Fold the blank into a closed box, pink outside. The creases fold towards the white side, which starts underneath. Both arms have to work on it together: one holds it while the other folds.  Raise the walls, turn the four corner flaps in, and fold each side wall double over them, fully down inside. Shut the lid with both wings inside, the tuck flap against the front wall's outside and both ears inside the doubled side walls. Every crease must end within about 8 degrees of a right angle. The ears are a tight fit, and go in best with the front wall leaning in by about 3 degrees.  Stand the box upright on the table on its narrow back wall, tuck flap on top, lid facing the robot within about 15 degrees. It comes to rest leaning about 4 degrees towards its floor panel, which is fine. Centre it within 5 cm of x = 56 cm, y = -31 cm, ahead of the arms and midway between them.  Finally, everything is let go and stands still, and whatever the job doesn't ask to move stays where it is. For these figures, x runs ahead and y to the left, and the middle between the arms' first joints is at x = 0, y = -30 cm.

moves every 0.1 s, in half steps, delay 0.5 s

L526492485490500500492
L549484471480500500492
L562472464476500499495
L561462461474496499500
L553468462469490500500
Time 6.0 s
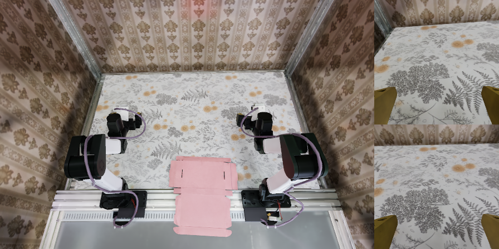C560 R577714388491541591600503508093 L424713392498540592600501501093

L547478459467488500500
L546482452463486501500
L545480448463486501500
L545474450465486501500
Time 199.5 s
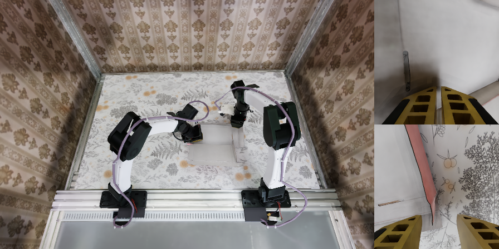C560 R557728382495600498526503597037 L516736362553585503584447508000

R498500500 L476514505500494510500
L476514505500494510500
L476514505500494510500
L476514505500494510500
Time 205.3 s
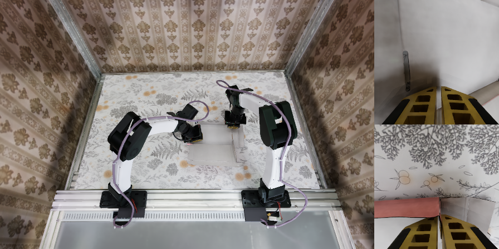C560 R556733377493600501599507489001 L516736362553585503584447508000

R500498500500500500520 L479514504500496510500
R500498502500500500513 L478514506500496510500
R497494505 L476514505500494510500
R497494505 L476514505500494510500
R497494505 L476514505500494510500
R497494505 L476514505500494510500
R497494505 L476514505500494510500
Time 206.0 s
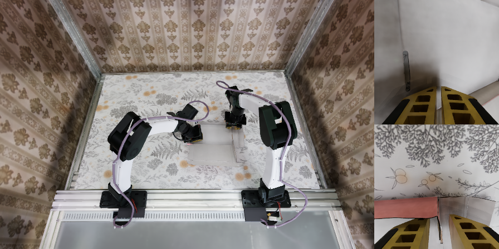C560 R556734377494600501599506489019 L516736362553585503584447508000

R497478504 L476514505500494510500
R498460500 L476514505500494510500
R499448494 L476514505500494510500
R500438488 L476514505500494510500
R515446478501498516500 L476514505500494510500
R528458471502498531500 L476514505500494510500
R538474463503496544500 L476514505500494510500
R546490464504494550500 L476514505500494510500
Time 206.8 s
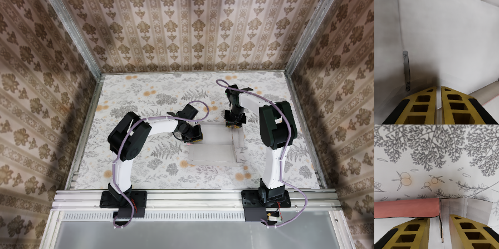C560 R556731378494600502599506489019 L516736362553585503584447508000

R534496472507490555500 L476514505500494510500
R523494478513486558500 L476514505500494510500
R518488481517484558500 L476514505500494510500
R518486481518484561500 L476514507500494510500
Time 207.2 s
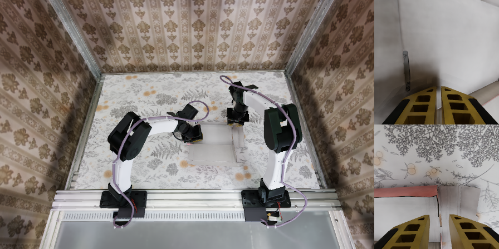C560 R561725374483599502598517486019 L516736362553585503584447508000

R512490482519484559500 L476514507500494510500
R506498481517484557500 L476514505500494510500
R498504479516484552500 L478514506500496510500
R494510478512486549500 L476514505500496510500
